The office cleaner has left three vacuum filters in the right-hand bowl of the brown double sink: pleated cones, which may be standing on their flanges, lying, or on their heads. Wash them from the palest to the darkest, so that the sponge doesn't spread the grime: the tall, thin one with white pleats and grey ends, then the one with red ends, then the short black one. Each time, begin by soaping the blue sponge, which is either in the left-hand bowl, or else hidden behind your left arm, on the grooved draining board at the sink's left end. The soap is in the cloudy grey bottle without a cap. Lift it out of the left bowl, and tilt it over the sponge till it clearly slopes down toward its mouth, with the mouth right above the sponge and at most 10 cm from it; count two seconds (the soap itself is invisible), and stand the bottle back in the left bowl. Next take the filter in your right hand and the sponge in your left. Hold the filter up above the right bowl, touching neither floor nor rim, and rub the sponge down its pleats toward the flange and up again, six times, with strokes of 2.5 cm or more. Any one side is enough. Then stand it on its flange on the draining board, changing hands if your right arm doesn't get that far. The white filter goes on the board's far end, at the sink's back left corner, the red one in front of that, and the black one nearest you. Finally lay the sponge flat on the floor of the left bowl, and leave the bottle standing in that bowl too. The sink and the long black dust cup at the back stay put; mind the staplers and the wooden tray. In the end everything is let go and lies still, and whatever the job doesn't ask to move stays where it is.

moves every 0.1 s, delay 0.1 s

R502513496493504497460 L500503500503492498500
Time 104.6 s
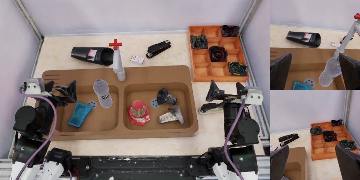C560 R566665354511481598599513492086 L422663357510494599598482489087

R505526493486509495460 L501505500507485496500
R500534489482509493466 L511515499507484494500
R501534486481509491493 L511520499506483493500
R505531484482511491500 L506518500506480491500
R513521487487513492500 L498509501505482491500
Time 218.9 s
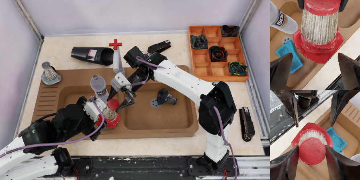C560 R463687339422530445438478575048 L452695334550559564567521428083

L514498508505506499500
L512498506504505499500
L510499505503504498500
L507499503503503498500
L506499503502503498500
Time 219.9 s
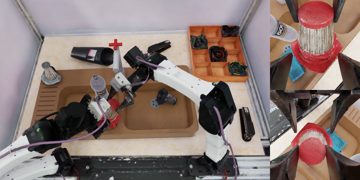C560 R463687339422530445438477575048 L455695337554556563562524426083

hold
hold
hold
hold
L505505505500499500500
L509509509501499499500
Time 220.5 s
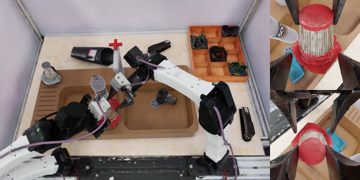C560 R463687339422530445438477575048 L456695337554555564562524426083

L512511512
L513509512
L511503512503499498500
L510499510503499497500
L507500508502499497500
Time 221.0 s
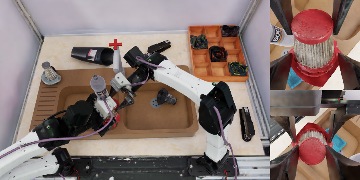C560 R463687339422530445438477575048 L459699340554555564562525426083

L505502507
L504504506501499499500
L504506506500500500500
L503504504
L502501503
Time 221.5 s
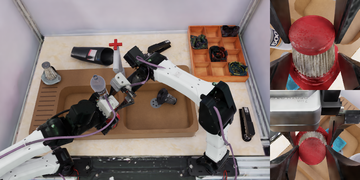C560 R463687339422530445438477575048 L461701342554555564563525426083

hold
hold
hold
hold
L499499501500499500460
L499499500500499500460
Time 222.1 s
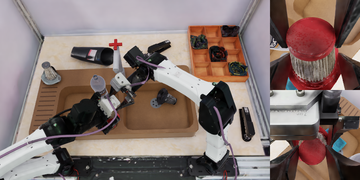C560 R463687339422530445438477575048 L462702343553555564563525426078

L499499500500500500460
L500499500500500500460
L500499500500500500460
L500499499500500500460
R500500500500500501514
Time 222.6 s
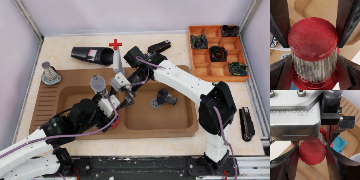C560 R463687339422530445438478575048 L462702343553555564563525426069

R500500500500500501510
R500500500500500500509
hold
R501500498
R501500498
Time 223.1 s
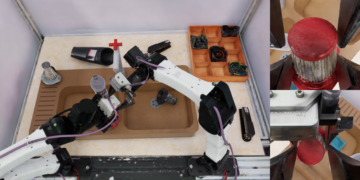C560 R463687339422530445438477575057 L461702343553555564563525426069

R512498504
R524495511498500498500
R531495523498506497517
R534498531498512496517
R526508523496511495513
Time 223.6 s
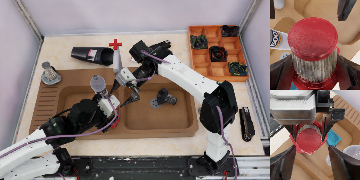C560 R468684345420531449441474577067 L461702343553556564563525426069

R528512516495515493500 L489500505501501496490
R531514514495519491500 L476501509502501493490
R536519514495522490500 L464502514504500491490
R537519517496522490500 L462504514506500491490
R533520517497520491500 L470504511507503492490
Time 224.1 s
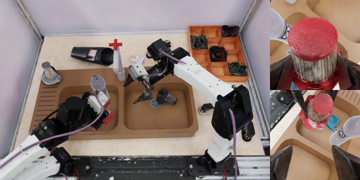C560 R480687351413534464456481588074 L451701347552550569570522432069

R533525515496518490500 L473502512508504492490
R535529514496518490500 L474500514509504492490
R538529513496517490500 L473496516511503492490
R530524510497514491500 L485494512510505493490
R530523510498513492500 L486494511510506495490
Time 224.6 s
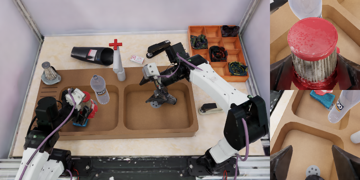C560 R494693356411541482474485596074 L433703353547540579580519443069

R532526510498514492500 L483495512510504495490
R539530511497516491500 L473497516510501495490
R534526510497514492500 L476500514508500497490
R531527512497513492500 L478501514507501497490
R530530512497514493500 L477500514507501497490
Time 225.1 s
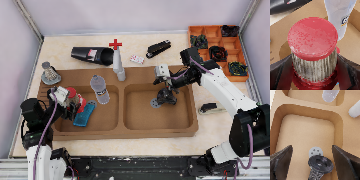C560 R506698360412547497489487599074 L420702358542531585585519452069

R534535513496516492500 L469501515507498496490
R529531511497514493500 L472503513506498497490
R526531512497514493500 L474504512506499496490
R524534513497514494500 L474503513507499496490
R528540513496516493500 L467504515507497495490
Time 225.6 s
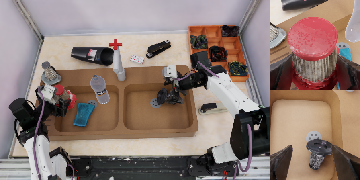C560 R516707364415552509503489599074 L407703363535526590590516460069

R524536512496514494500 L472505512505497495490
R523536512496514494500 L473504512505498495490
R522539511495514494500 L472502512506498494490
R524545509493515494500 L467501514507497494490
R521543507492513494500 L470500512506497495490
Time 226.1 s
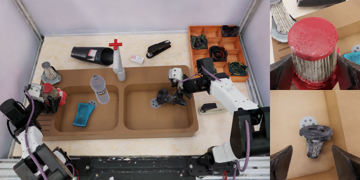C560 R524717367420557520518490598074 L393708368528522594595509470069

R515533505493510495500 L479502510506499497490
R509522504495506497500 L486501509507500499490
R505516501496504498500 L489505508506501499490
R505515499496504498500 L492508505504501498490
R504516498495503498500 L495508502503501498490
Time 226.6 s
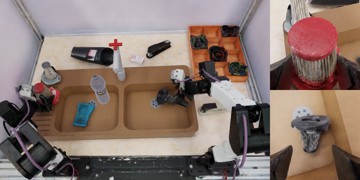C560 R527722369423559525525492597074 L384712372523518596597505476069

R504516497495503498500 L498507500502501498490
R504514497495503498500 L500508500502501498490
R503510498497502499500 L501510499501501497490
R502504499 L501512499501501497490
L500511498500501497490
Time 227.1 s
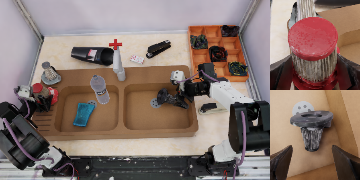C560 R528726368425562524527496596074 L381714373522516596597504477069

L501508498500502497490
L503505497
L504503497
L505503497
L505503498
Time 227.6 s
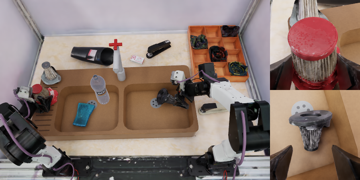C560 R529726369425562525528495596074 L380716373521516596597503478069

L505504498
L504504498
L503503498
L503503498
L503503498
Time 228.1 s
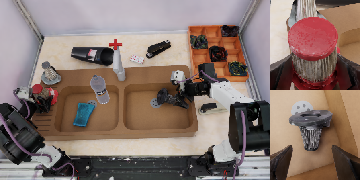C560 R529727369425562525528495596074 L381716373523515596597503476069

L502503498
L502503498
L502503498
L502503499
L502503499
L501503499
L501503499
L501503499
L501503499
L501503499
L501503499499499499519
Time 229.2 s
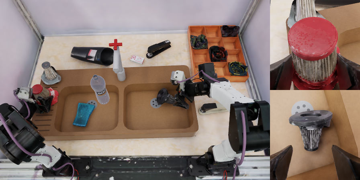C560 R529727369425562525528495596074 L381716373524515596597503476069

L501503499499499499519
L501503499499499499518
L497497502
L495494504502499503500
L495494504502499503500
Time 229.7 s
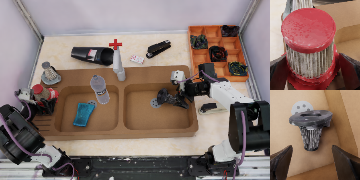C560 R529727369425562525528495596074 L383718372524516596597498476086

L494494503502499503500
L498491494499500499500
L502487485495501494500
L502471482496502496500
L502456482498504499500
L504445494501508504500
L507442504501511508500
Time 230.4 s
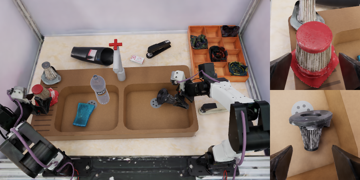C560 R529727369425562525528495596074 L380705368521517596598500478086

L525451508500516510500
L540460507500519512500
L555479500499520511500
L557492495498517509500
L548500493498513507500
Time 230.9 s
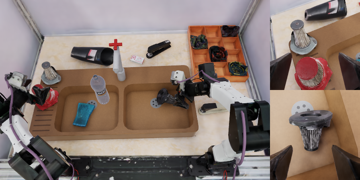C560 R529727369425562525528495596074 L389689371535519592592513462086

L544506494498510505500
L543511495498508504500
L541515496497507502500
L541520496496505499500
L537522497496504497500
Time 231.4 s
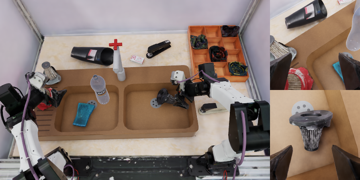C560 R529727368425562525528496596074 L408689369547522585584519449086

L537525498496503496500
L536524499497503495500
L535522501498502495500
L533520501499501495500
L523513503501500496500
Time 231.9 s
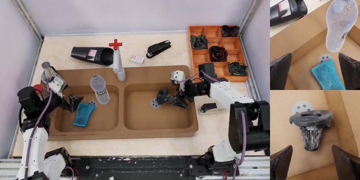C560 R529727368425562524528496596074 L424700367555526579580509441086

L519510503502499497500
L515507504502499498500
L517508503502501498500
L515507502501501498500
L511506503
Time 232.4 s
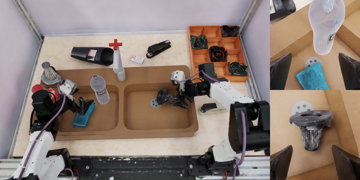C560 R529727368425562524528496596074 L433706366558526577579504439086

L510505502502500498500
L509505502
L508504502502501499500
L508504502
L509503502502501499500
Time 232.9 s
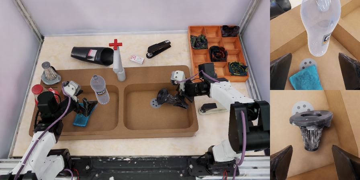C560 R529727368425562524528496596074 L436709366559527576579501439086

L507503501
L505501501
L502499502
L502499502
L502499502
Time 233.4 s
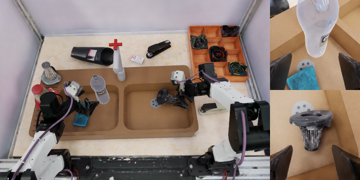C560 R529727368425562524528496596074 L437710366559526576579500439086

L503500501
L502500501
hold
hold
hold
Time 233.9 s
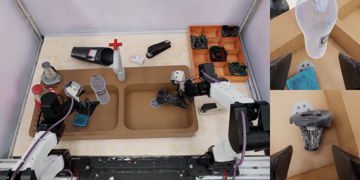C560 R529726368425562524528496596074 L438710366560525576579501438086

hold
hold
hold
L507500510501500500500
L513500519503499500500
L515498522504499500500
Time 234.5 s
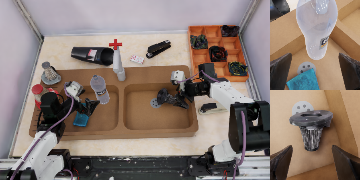C560 R529726368425562524528496596074 L439710367560524576578502438086

L513498524504498499494
L509490524505497499494
L509484524508497499490
L509484522506498499494
L507483521506498499500
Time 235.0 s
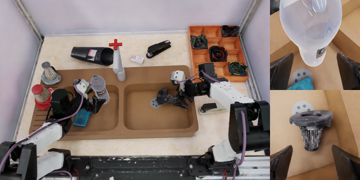C560 R529726368425562524528496596074 L444716371560528575578500437078

L506483519506498498500
L506485517505499498500
L507487516504499499500
L507488516504500499500
L506486514504500499500
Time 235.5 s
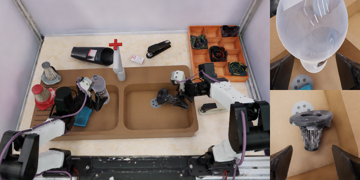C560 R529726368425562524528496596074 L447717374560528575578500438076

L504485512504499499494
L502484510505499499494
L502484510505499499488
L502484510505499498488
L502484509504500499488
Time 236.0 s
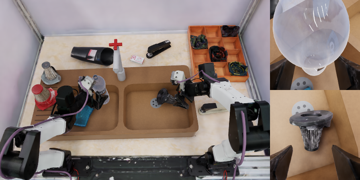C560 R529726368425562524528496596074 L447717376560528575578501438065

L502486508504500499488
L501491505502500499488
L501497501501500500488
L501499500500500500488
L500499500500500500494
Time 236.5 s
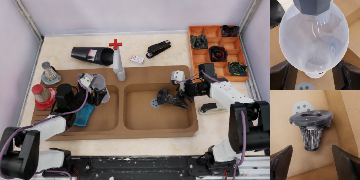C560 R529726368425562524528496596074 L448714378560525576578502438056

L500499500500500500494
L499499500500500500494
L499499500500500500504
L500499500
hold
L499498494492499498490
L499497487483499497490
L499472486479498493490
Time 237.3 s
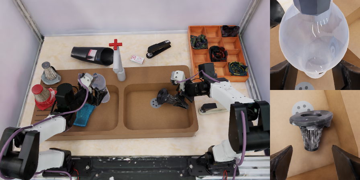C560 R529726368425562524528496596074 L448713377560526576579500438056

L500452486476498489490
L501462478474498486490
L500483469471498484490
L499518458466499484490
L499533455464500484490
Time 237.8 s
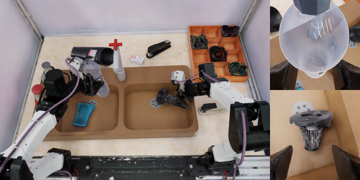C560 R529726368425562524528496596074 L448693375561529574579480442056

L499529460466500484490
L500524462468500483490
L502521466469500483490
L502517469470500482490
L503512472471500482490
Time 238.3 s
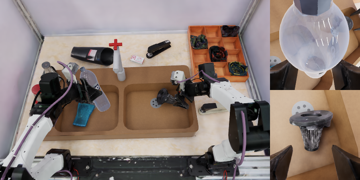C560 R529726368425562524528496596074 L446698365564541565575449457056

L503508474471500481490
L503508473471500481490
L502508472472500481490
L501512467472500482490
L500516462473500483490
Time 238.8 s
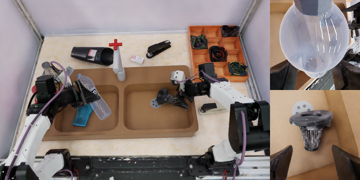C560 R529726368425562524528496596074 L445700358569545556565427479056

L500523455473500483490
L500528449473500483490
L503526454477501486490
L505522457477502485490
L506517460479503485490
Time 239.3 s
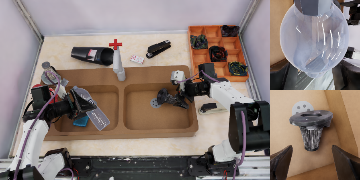C560 R529726368425562524528496596074 L442706348573548549555416502056

L505517462480503485490
L505514464478503482490
L507511466476503479490
L508507472480503481490
L509501476479503479490
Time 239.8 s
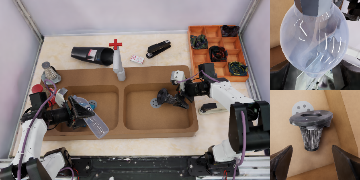C560 R529726368425562524528496596074 L440711341577549541545413519056

L509495480479503478490
L508489484477502475490
L506484489476501474490
L505483494479500476490
L504483497482499478490
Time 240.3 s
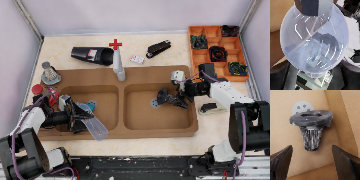C560 R529726368425562524528496596074 L440713338586543528530414541056

L504485497484498481490
L504486496489498484490
L504486496492497487490
L505486495494497488490
L505486496495497489490
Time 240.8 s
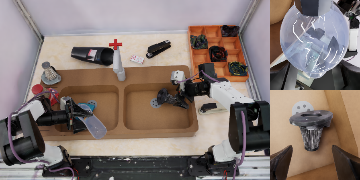C560 R529726368425562524528496596074 L440712338590538523522417551056

L505487496495497490490
L505487495495497490490
L504489495495498491490
L504491495495498492490
L503495496496499495490
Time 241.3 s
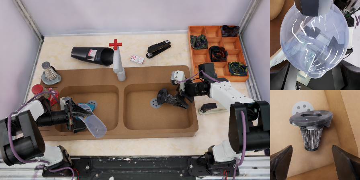C560 R529726368425562524528496596074 L441710338591533524517416552056

L502498497497500497490
L501501497
L501502497
L501503498
L500502499
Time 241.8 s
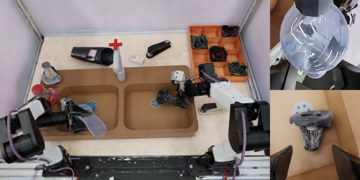C560 R529726368425562524528496596074 L441709337593530524513417555056

hold
hold
hold
hold
hold
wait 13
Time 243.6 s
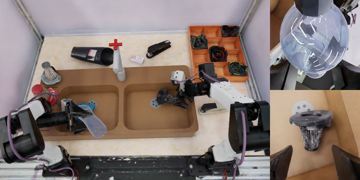C560 R529726368425562524528496596074 L441709337592530523513418555056

hold
L499504503505499505490
L498508505510499510490
L499510504516499515490
L500510501519499517490
L502512498518499517490
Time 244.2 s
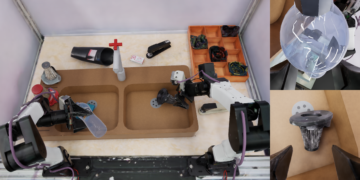C560 R529726368425562524528496596074 L440710339589536528521413545056

L503513497517499517490
L502511500516498517490
L502508503516498518490
L501500510516497518490
L500495514517496519490
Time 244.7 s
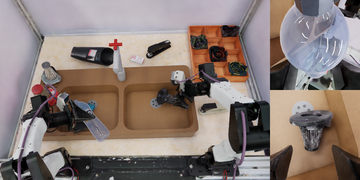C560 R529726368425562524528496596074 L442711338579547539541412523056

L499489520518495519490
L498483526519494519490
L497479531521494519490
L496475535524493519490
L495478536526493520490
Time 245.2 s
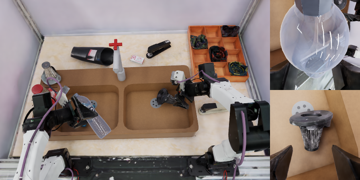C560 R529726368425562524528496596074 L443707341568554550560420505056

L495480535527493520490
L494482536528493521490
L494482537529493521490
L493481537531493521490
L493479537532494521490
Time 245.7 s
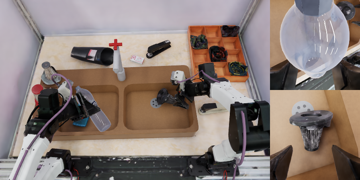C560 R529726368425562524528496596074 L444704348553556564579439488056

L494476538534494520490
L495476539534494519490
L498476545534495519490
L500477551533495519490
L502474557531495517490
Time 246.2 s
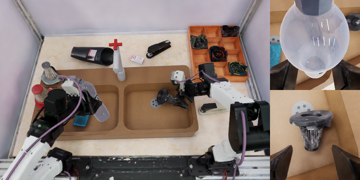C560 R529726368425562524528496596074 L445700356544545578588462472056

L503474562528494515490
L502471556526495511490
L502480548526495509490
L504487540527497508490
L504492533526497506490
